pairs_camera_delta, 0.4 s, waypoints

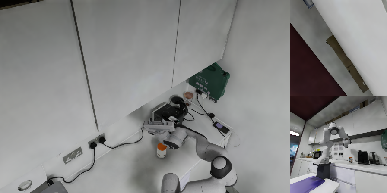R 72 150 1389, -28 -61 -74, -94 0 35, 60. Camera 1584, 0 -77 -64

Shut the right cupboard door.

position x=+2 y=+12 z=+0 rotation rx=+2.0 ry=+1.2 rz=+0.1 grip=+1
